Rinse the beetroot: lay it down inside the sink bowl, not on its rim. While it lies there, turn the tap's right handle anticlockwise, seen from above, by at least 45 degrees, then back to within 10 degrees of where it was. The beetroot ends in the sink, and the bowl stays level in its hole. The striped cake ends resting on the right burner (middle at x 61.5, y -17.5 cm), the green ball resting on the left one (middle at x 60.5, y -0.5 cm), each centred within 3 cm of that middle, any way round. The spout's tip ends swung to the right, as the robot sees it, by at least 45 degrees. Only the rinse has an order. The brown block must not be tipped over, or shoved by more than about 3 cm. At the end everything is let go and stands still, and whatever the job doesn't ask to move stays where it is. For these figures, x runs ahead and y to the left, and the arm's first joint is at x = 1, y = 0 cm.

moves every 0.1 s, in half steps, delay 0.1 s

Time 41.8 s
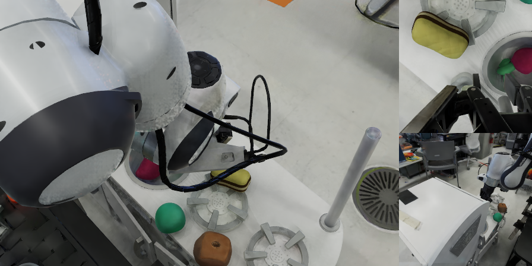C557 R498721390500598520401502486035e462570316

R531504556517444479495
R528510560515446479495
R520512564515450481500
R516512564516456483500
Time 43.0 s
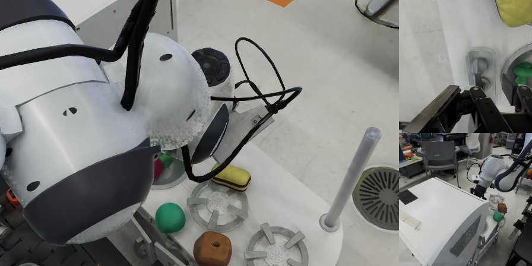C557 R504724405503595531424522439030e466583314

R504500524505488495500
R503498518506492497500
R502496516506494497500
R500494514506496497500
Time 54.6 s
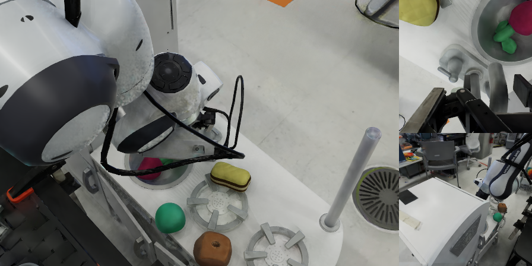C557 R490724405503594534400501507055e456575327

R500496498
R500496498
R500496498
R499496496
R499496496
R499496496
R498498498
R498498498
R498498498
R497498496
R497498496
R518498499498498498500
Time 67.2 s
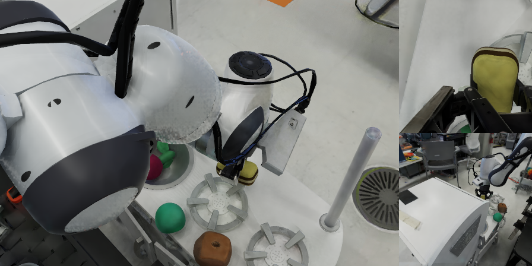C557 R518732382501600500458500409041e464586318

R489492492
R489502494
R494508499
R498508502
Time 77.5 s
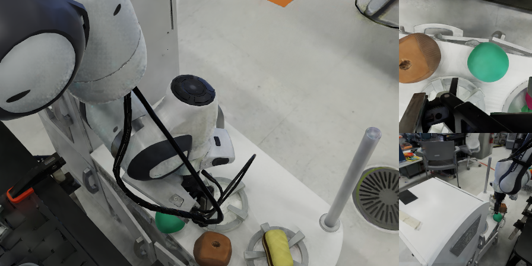C557 R485730362488599493417494555083e450566330

R492490499
R494496501
hold
R500506500
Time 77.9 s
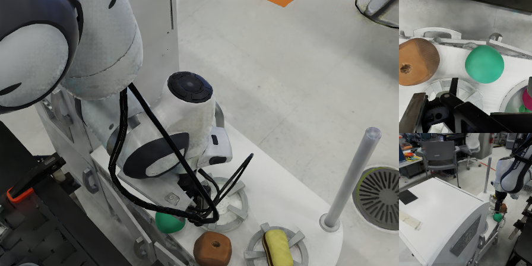C557 R484728362488599493418494557083e449563329

R502506500
R502506502
R502506502
R502506502
R502506502
R504506499
R504506501
R500524500
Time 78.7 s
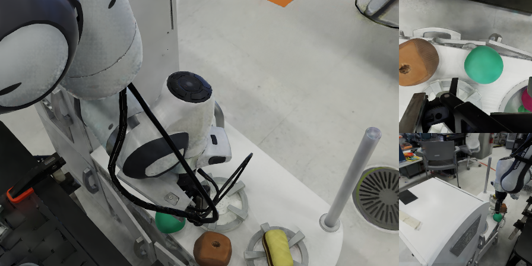C557 R484728361488599493417494556083e450564329

R498544498
R495570497
R495590495
R498594498
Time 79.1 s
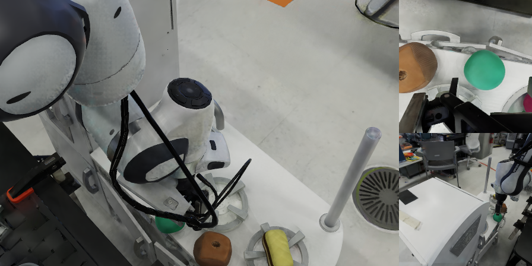C557 R482732360486599492418493556083e451567330

R500590500
R503578504
R507564507
R509542509
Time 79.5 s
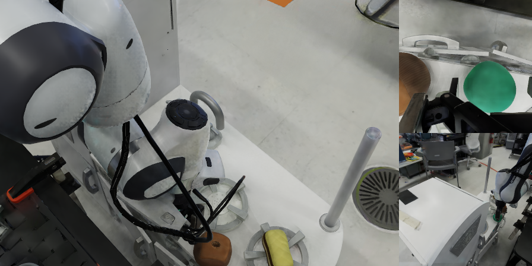C557 R480744359486599491418493556083e452577331

R512526510
R512514510503498495460
R511506508503498495460
R509504507501498496460
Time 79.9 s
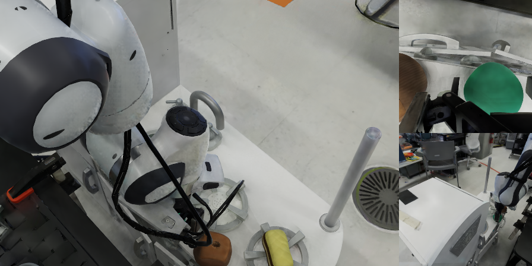C557 R481748359486599492418493556075e453581331

R507504505501500496460
R505506503501500496460
R504506501502500498460
R502504500500500498460
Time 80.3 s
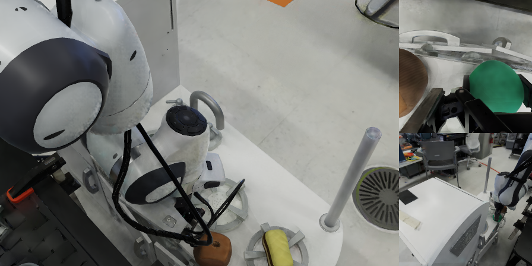C557 R482748360487599493418494556057e453581331

R500502500500500498460
hold
hold
hold
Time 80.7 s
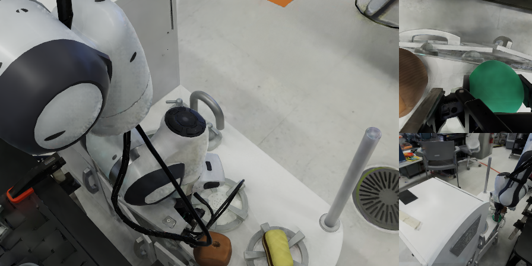C557 R482748360488599493417494556057e453582332

hold
R504482499
R508464499
R512440502
R514418502
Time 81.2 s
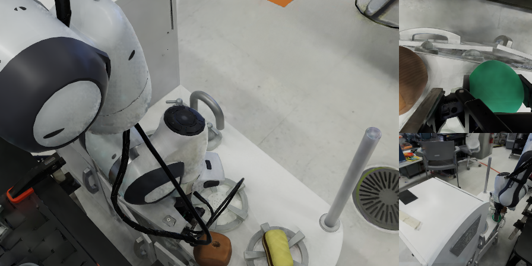C557 R482748361489599493417494556057e452581332

R510412500
R503412493
R494430489497500507490
R487450484495500507490
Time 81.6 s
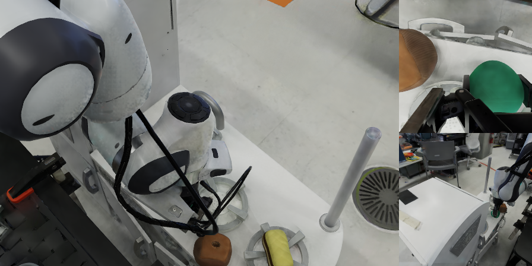C557 R487739363491599495417495556057e452575331

R483464482495500507490
R483474482495500507490
R485476482495500507490
R488476486495500507490
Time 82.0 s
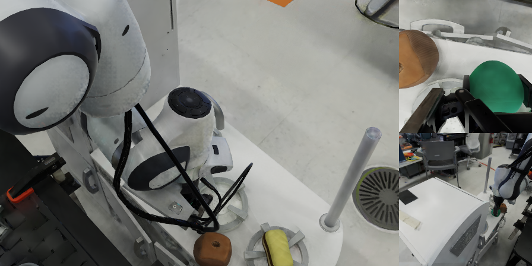C557 R486738363490599494417495556057e451573331

R490476489497500505490
R493480493
R495486497
R495496497
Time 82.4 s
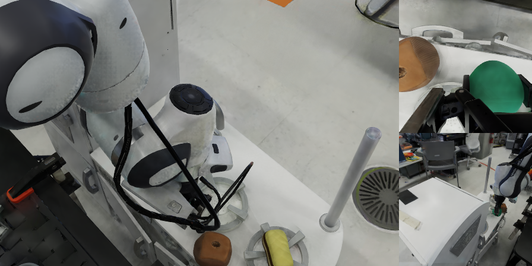C557 R485735361488599493417494556057e451570330

R498502500
R500506500
R502506502
R503506504
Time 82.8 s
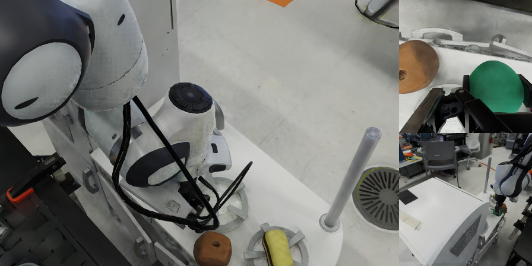C557 R484734361488599492418494556057e451569330

R505506503
R505506503
R505506503
R505506503
R503506504
R524502512
R546498521
R569494530
R584490533
R584492533
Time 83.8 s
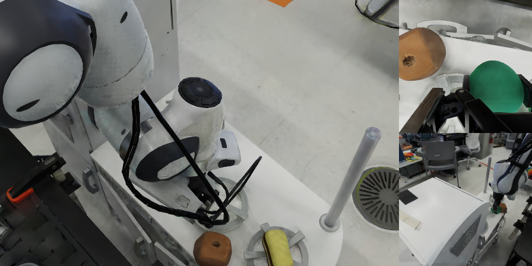C557 R490732363489599493417495556057e451570330

R584502533
R580512530
R573520527
R555536518
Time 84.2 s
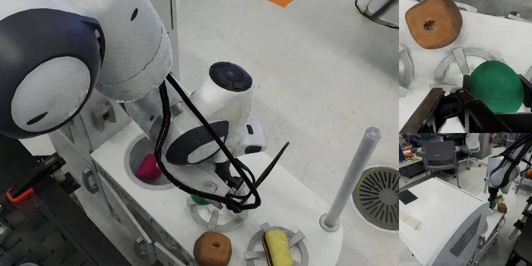C557 R503730369489599493418495556057e453574330

R538546510
R525550504
R518548501
R514540500
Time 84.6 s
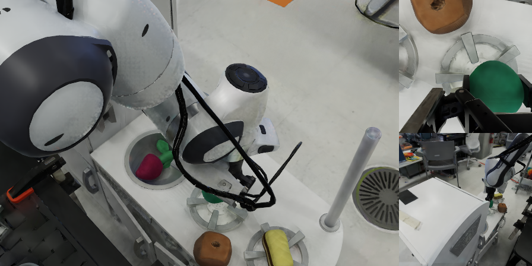C557 R507734371489599493418495556057e454579329

R512534500
R512528498
R510526496
R509526494
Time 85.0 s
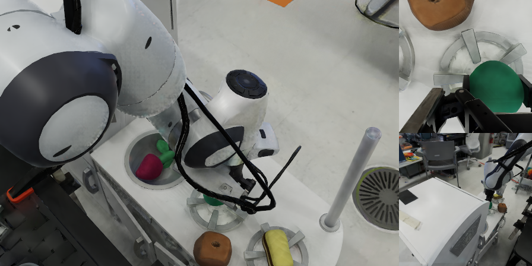C557 R507739371489599493417495556057e455584330

R509522494
R507516495
R507510495498500502527
R507506495498500502527
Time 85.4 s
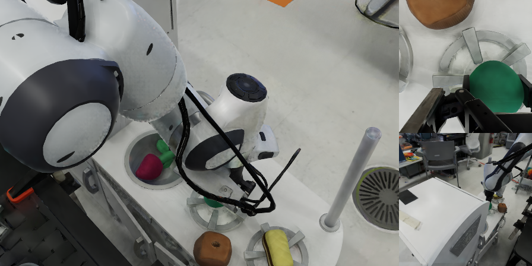C557 R507741371489599493417495556057e455586330

R507506493500500502527
R507506493500500502520
R505506493500500502511
R503506495
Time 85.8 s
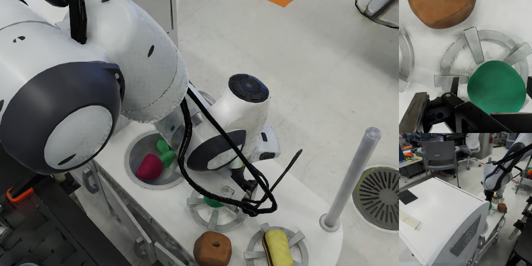C557 R508741371488599493418495556083e455587329

hold
hold
R497500505
R496498503
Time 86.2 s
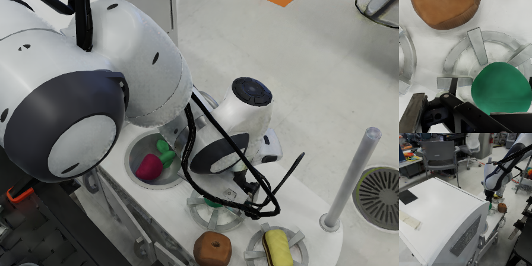C557 R509742370488599493418494556084e456588328

hold
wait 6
R502476500
R504456501
R509422503
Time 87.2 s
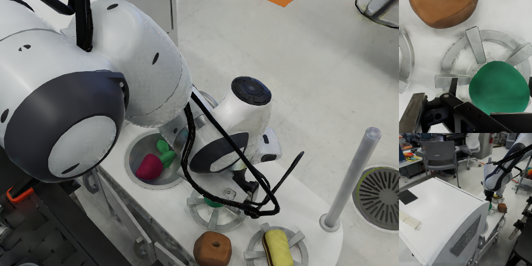C557 R509741371488599493417494556084e456586328

R509392503
R506378499
R503376493
R496392490
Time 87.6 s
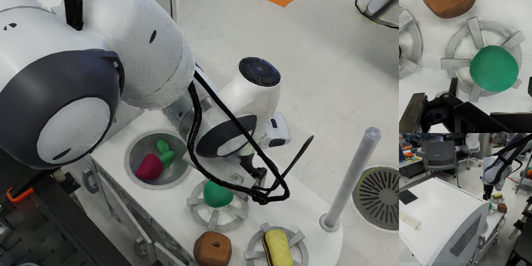C557 R512730374488599494417494556084e456580328

R492412487
R487442484
R487466484
R487482484
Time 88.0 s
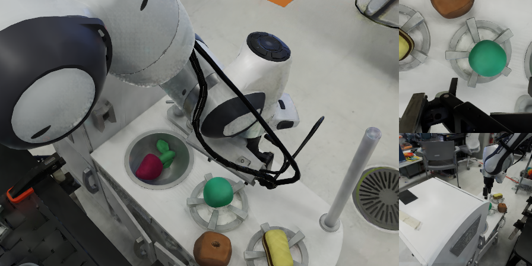C557 R513718374488599494417493556084e455571327

R488490486
R490490489
R493490491
R495488493
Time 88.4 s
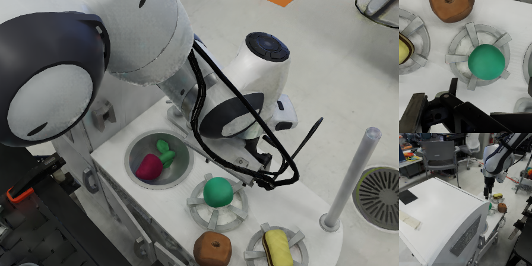C557 R512718373487599493417493556084e454569327

R497490496
R498492498
hold
hold
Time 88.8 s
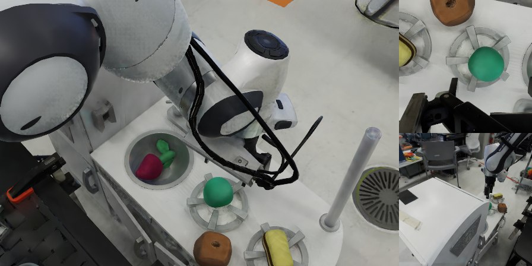C557 R511716372487599493417493556084e454567326

R502504502
R504504501
R505504503
R505504503
R503504504
R503504504
R503504504
R503504504
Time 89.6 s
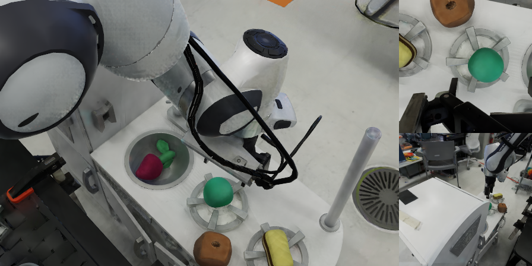C557 R511716372488599493417494556084e453567327

R503504504
R503504504
R501504504
R500504502
R500506502
R500504502
R500504502
R501502504
R503502504
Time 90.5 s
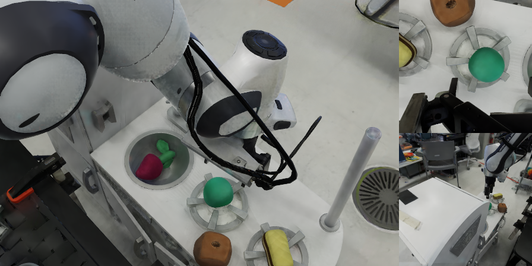C557 R511717372488599493417494556084e454567327

done
